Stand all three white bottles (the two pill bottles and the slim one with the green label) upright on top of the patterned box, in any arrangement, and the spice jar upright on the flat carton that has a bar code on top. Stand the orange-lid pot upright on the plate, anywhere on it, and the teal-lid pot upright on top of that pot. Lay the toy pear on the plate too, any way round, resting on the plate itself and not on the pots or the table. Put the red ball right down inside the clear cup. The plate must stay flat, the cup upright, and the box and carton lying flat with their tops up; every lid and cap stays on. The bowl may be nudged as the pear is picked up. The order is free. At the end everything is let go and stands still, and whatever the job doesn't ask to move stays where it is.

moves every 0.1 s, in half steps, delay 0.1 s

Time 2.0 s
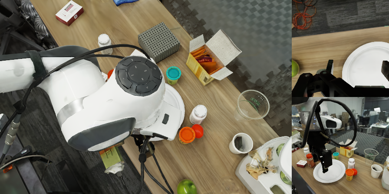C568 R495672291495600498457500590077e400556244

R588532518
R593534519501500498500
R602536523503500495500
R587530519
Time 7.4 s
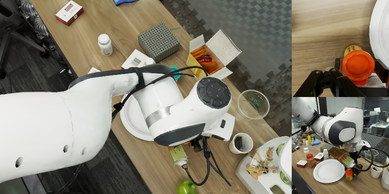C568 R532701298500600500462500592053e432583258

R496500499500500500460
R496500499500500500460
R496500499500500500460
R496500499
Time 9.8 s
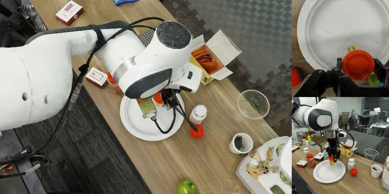C568 R510693328498600502458497591051e422577265

R507524517495506495490
R515524510495506495490
R516522506495506495490
R516518506495506495490
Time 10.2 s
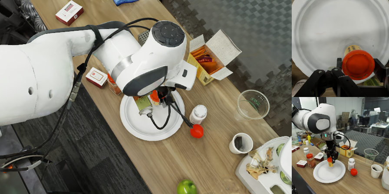C568 R509697330498600502458497591051e422578267

R516516506495504495490
R516512506495504495490
R516510506495504495490
R516506506495506495490
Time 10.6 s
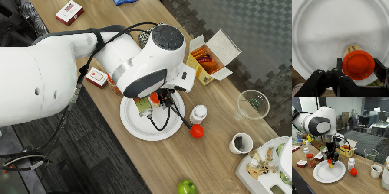C568 R509700330498600502458498591051e423580268

R517504508496506495490
R517500508496506495490
R514500506497504497490
R514500506495504497490
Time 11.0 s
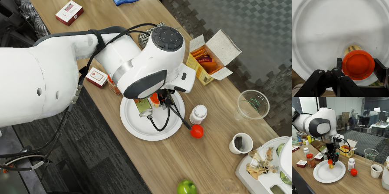C568 R509701330498600502458498591051e424580268

R514500506495504497490
R514500506495504497490
R512500505
R508500500
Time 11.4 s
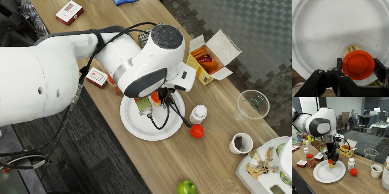C568 R510701331500600501459499591051e424581268

R503500497
R500500494
R498500494
R496500495
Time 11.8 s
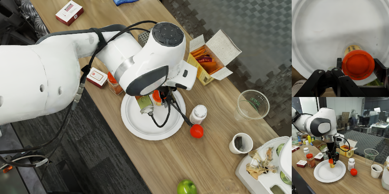C568 R511701331500600500460500592051e424581269

R497500497
R497500497
hold
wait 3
R498500499500500500522
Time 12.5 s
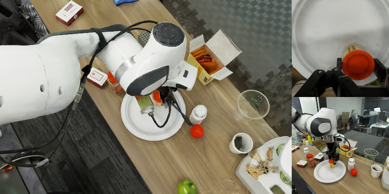C568 R511701331500600500460500592051e424582269

R498500499500500500522
R498500499500500500522
R498498501500500500515
R498498501502500499507
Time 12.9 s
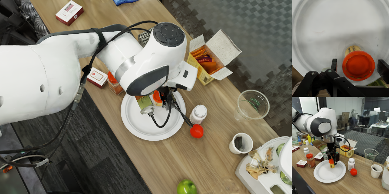C568 R511701331500600499460500592069e424582269

hold
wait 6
R502476499
R505454496
R532434480505498490500
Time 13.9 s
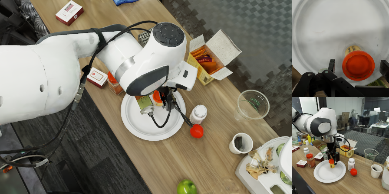C568 R511700331500600500460500592072e424581269

R554420462509496481500
R570432447512494476494
R576448439513492471494
R570468440511492474495
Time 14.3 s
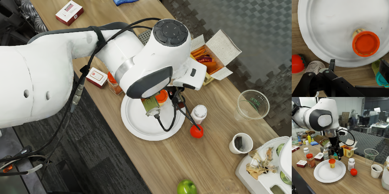C568 R520689327510599505460500592069e422577265

R562478447510492476500
R552482456507492479500
R546484464506492484500
R537484471504492486500
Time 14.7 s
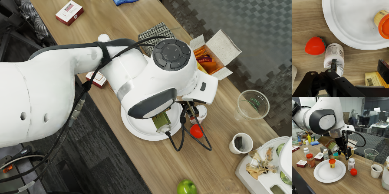C568 R530686320522597510459499591066e422574261

R533484476503492489500
R520488484502492493500
R517490487503494495500
R516492489503494495500
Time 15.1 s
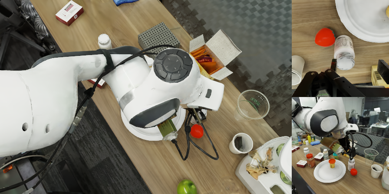C568 R535684316527595512458500591066e423574259

R516492489503494495500
R516492489503494495500
R510494493501494498500
R509494493501494498500
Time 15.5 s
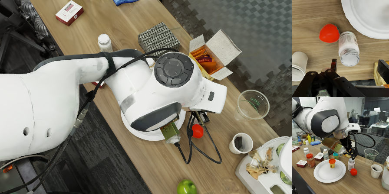C568 R538683315530595513458501591066e423574259

R509494495501494498500
R509494495501494498500
R507496496502494499500
R505496496
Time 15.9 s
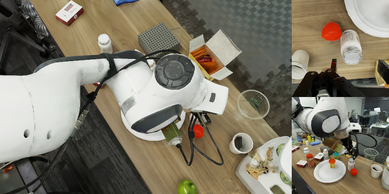C568 R539683314531594513458501591066e423574258

R504496499
R502496501
R502496501
R502496501
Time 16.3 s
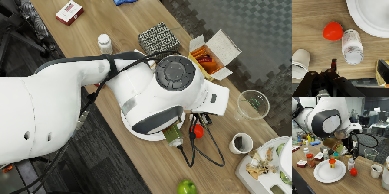C568 R539683314530594514456501590066e423574258

hold
hold
hold
hold
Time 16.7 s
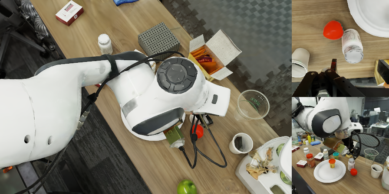C568 R539682314530594515455500590066e424574257

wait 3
R509522504
R515542508
R519554509
R527562513
R527554513
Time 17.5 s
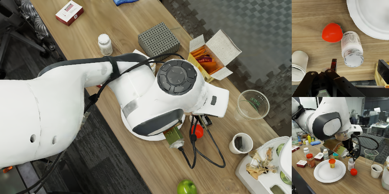C568 R539686314529594515455500590066e425575258

R527544513
R524530512
R522522510
R519516509
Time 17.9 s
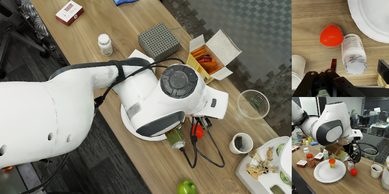C568 R541691315529594515456500590066e427579259

R517514508
R515514508
R514512506
R514512506
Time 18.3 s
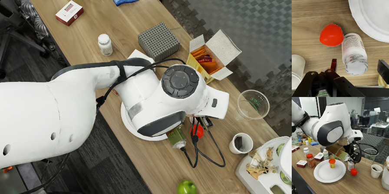C568 R541692315529594515456500590066e428579260

R514512506
R512512507501500498460
R512510507501500498460
R507508504499500498460
R505504503500500500460
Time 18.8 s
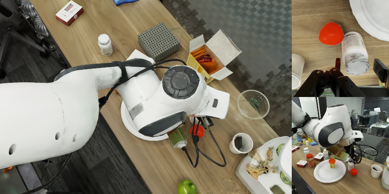C568 R543693316530594515456500590045e429581260

R502500501500500500460
R498500501500500500461
R498498499500500500461
R498498499500500500461
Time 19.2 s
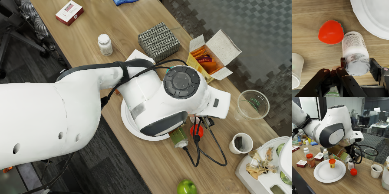C568 R543693316531594515456500590039e429581260

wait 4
R494476508
R492452517
R481424549
R470402575499504502490
R457396604497506503490
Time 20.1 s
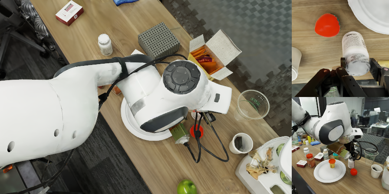C568 R543688320532593517454499589039e428580261

R451398618497508503490
R457416604494508502490
R466434585494510502490
R476446567492510500490
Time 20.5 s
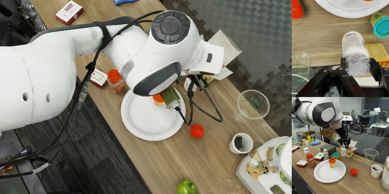C568 R536674339530593519454497589039e423577265

R488462539492510500490
R491462540492510500490
R489460549492510500490
R488456562494510500490
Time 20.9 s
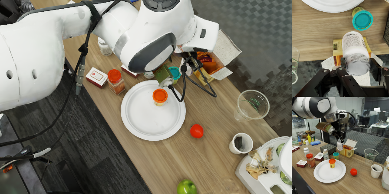C568 R532667349530594518455497589039e420577269

R492466552493510498490
R491466557493510498490
R492466559493510498490
R490460567493512498490
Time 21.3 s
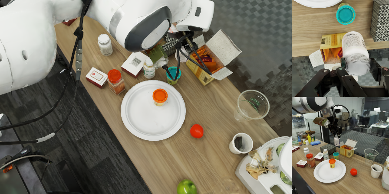C568 R529661359529594518455497589039e419579272

R495468554493510498490
R494470560493510496490
R493474564493512496490
R492474575493512496490
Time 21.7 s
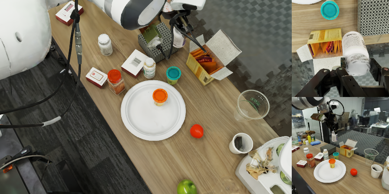C568 R525655370529594518456497590039e419583277

R496480559493512496490
R499510556493512496490
R500540552493512496490
R501564554493512496490
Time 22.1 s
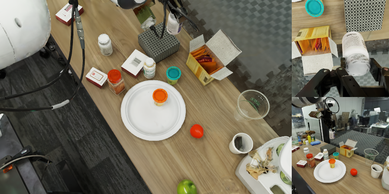C568 R522655380529594517458496590039e420589282

R502580543493512496490
R506580527494512493490
R508568514494510493490
R513552509495510491490
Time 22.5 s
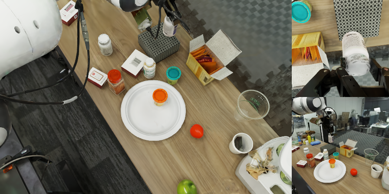C568 R521667385528595515459497591039e421597286

R514536504498510492490
R514528504498508492490
R511522503498508492490
R511518501498508492490
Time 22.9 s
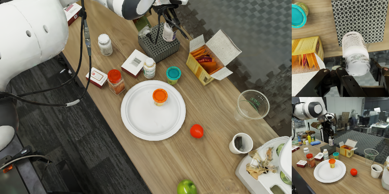C568 R521674385528595515460498591039e422600288

R511510501498508492490
R508510500496508493490
R508512500496508493490
R508512500496508493490
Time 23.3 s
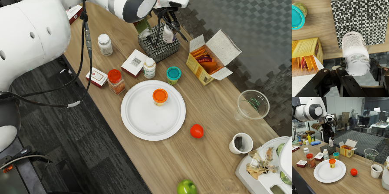C568 R521676386528595515460498592039e422601288

R508510500498508492490
R508508500498508492490
R508504500498508492490
R508504498496508493490
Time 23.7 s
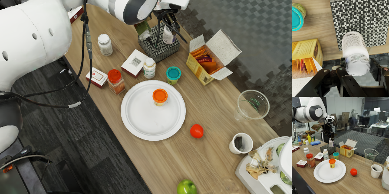C568 R521678386528595515460497592039e422602288

R508502498496508493490
R506502498496506493490
R506502498496506493490
R508502498496506493490
R506502498496506495490
R504500499499504496490
